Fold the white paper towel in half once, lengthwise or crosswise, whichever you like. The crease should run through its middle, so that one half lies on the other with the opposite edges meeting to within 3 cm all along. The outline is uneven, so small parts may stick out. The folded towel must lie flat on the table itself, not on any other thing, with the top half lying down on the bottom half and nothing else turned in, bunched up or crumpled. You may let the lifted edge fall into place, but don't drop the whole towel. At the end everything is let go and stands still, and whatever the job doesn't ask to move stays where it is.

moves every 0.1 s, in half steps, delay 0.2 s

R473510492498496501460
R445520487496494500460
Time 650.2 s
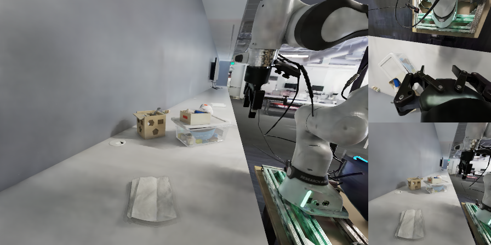C518 R565530387509597523487524404088e679465363

R418528479494490501460
R427526479493492499463
R419526474492492498472
R411524471490490499482
R402524467490490499492
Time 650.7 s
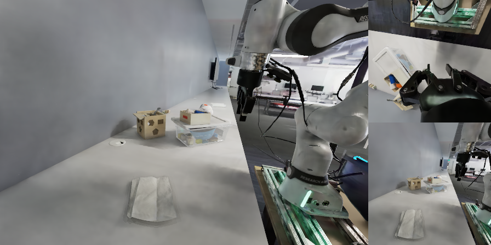C518 R557534386506597522490523403050e673460364

R418520472492490498500
R417522473492490498500
R411524471490490499500
R401526470488488500500
R419522474490490499500
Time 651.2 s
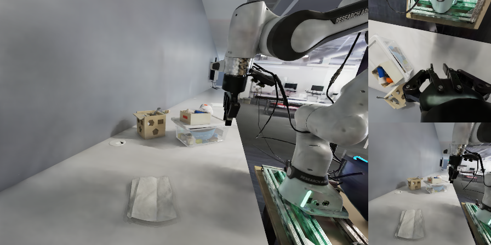C518 R544539382505598519495520402037e659453367

R415524474490490499500
R411528471490488499500
R401530470488488500500
R418524475490490499500
R416528476490490499500
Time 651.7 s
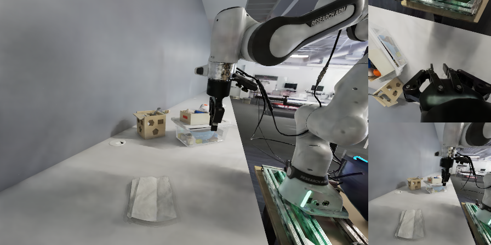C518 R530544379504599516500516401037e645449369

R410530474491488500500
R402534472489488501500
R419528476491490500500
R418532479491490500500
R413536479491488500500
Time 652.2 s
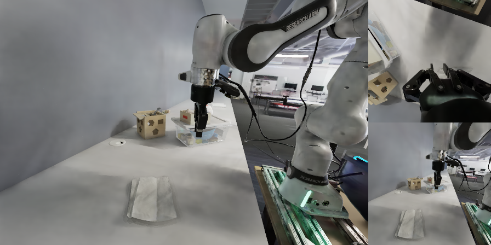C518 R517550375503599511505511401037e630448372

R403540478491486500500
R420534483493488499500
R417540482494488501500
R415544483494488501500
R408548482494486501500
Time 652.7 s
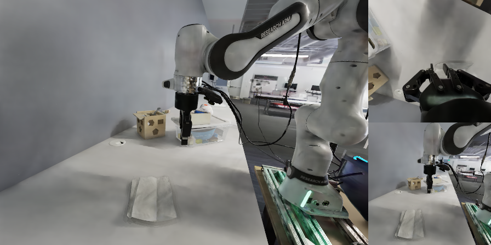C518 R504557371502600507510506401037e616449375

R423540488496488502500
R423546488496488502500
R420554487495488503500
R419558485495486503500
R429550487496488502500
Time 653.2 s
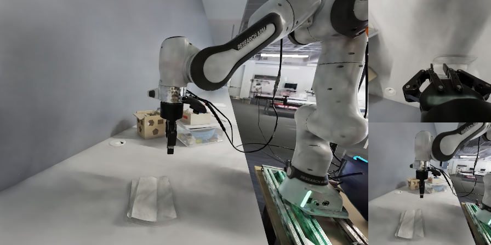C518 R493565368501600503515502401037e602452378

R434546488498490501500
R442540491498492501500
R447534490501494502500
R453530494
R459526495
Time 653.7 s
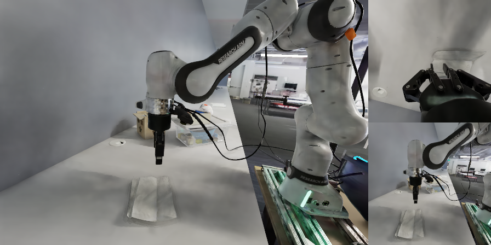C518 R484575366501600500519499402037e591458380

R461520496
R465516499
R468514499
R470514499
R470514499
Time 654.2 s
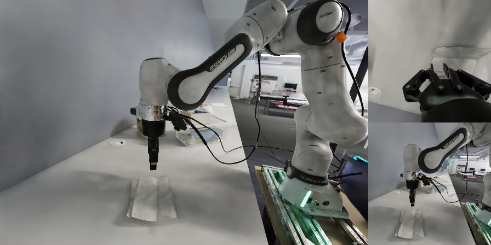C518 R480579365502600499521499402037e585461380

R473512501
R476508502
R480504504
R481500503
R484498504
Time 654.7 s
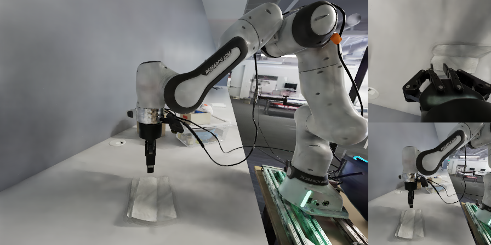C518 R478582364502600499522499402037e583463381

R484498504
R486500503
R490502503
R494502501
hold
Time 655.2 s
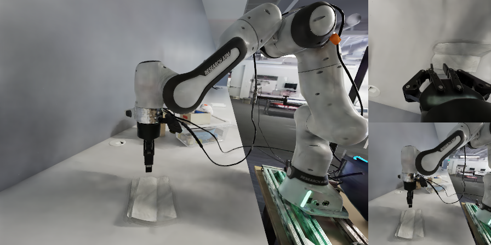C518 R476581364501600500522500402037e582463381

hold
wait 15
R500516504498498501500
R496528509
R495538512498496501500
R494536510
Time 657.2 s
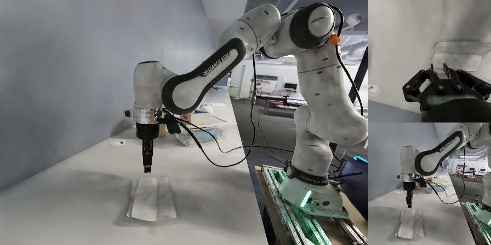C518 R475582364500600501521500402037e581464381

R495536507
R497532506
R496530505
R497528506
R497528506
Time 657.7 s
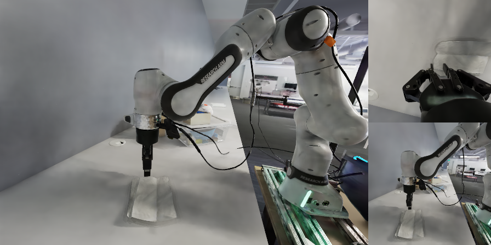C518 R474587365500600500521500402037e579465381

R497528506
R497526504
R497520504
R499514503
R497510504
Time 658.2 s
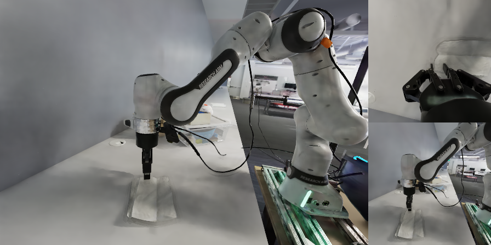C518 R474590366500600500521500402037e578467381

R497508504
R497508504
R497508504
R499506503
R499506503
hold
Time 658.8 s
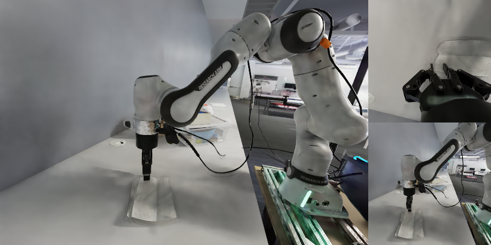C518 R474591366500600500522500402037e577467382

hold
hold
hold
hold
R500498500499500498463
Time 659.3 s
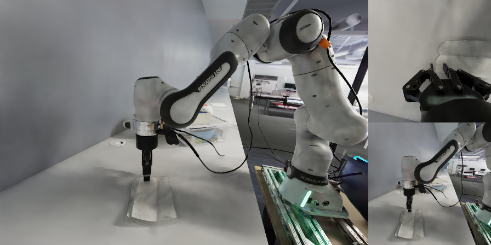C518 R474592366500600500523500403037e577468382

R500498500499500498463
R502498499499500498466
R502498499499500498476
R501498497499500498486
R501498497499500498492
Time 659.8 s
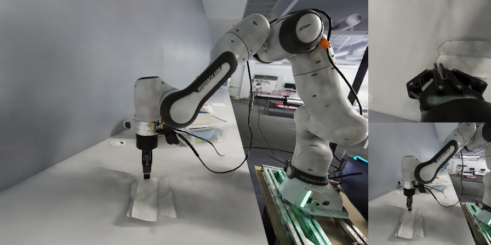C518 R474592367500600500523500403011e577468382

R501498497499500498492
R501498497499500498492
R501498497
R503498496
hold
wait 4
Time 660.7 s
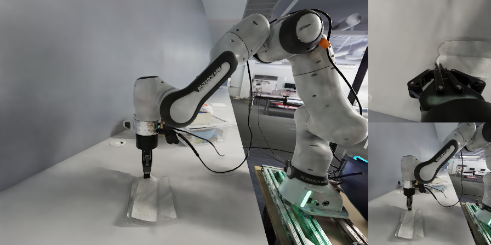C518 R474592366500600500523500403009e577468382

hold
R502466483
R507432467
R511402450
R517382440
R523382430
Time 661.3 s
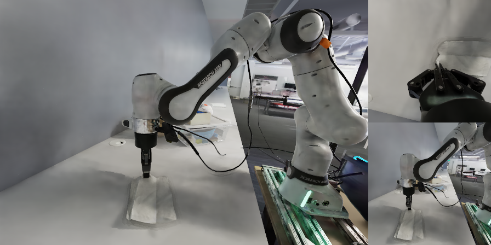C518 R474588364501600499524499403009e578467381

R528392423
R531418415504506503492
R531442412505506502492
R528464426504506500491
R525482425503508501492
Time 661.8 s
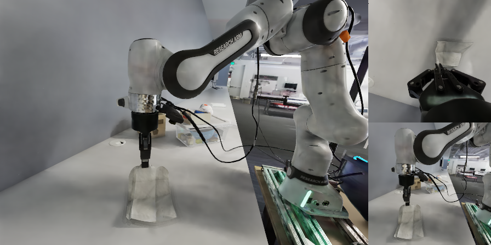C518 R476569349501600498526498404009e585461377

R524494423503508501492
R521500431503508501491
R521516427504508503492
R520530425504508503492
R517538436505506502492
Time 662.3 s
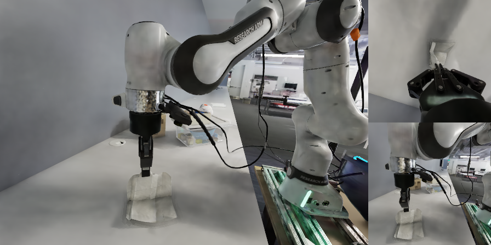C518 R481566334501600498526498404009e587460373

R513556440504506503492
R506564449505506504492
R500568454506506506492
R494554469505506509492
R494548476505506509492
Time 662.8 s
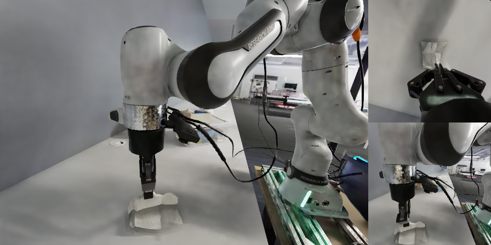C518 R485572322504600498526497403009e585462370

R491542484505506509492
R491540489505506509492
R492538490505504509492
R492536490505504509492
R493532492506504511492
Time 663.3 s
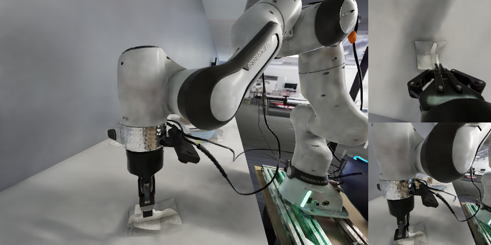C518 R486580317505600498525497403009e581465369

R493530492506506511492
R494528494506506511492
R494528494505504509492
R494522497505504509492
R493518499505504509492
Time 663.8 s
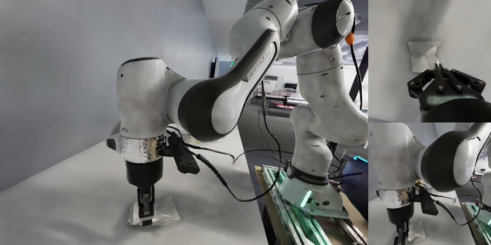C518 R486584316504600498525497403009e579466368

R492512502505504509492
R492510502506504511492
R492508502506504511492
R496508500505504509492
R499506503503504505492
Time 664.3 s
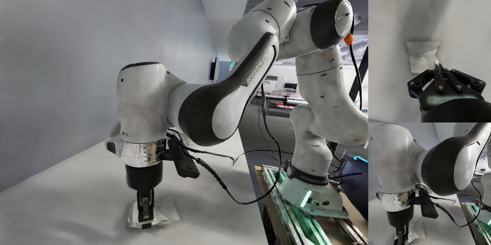C518 R486586315503600499525498403009e578467368

hold
R500498504
R500496504
R502494504
R503494501
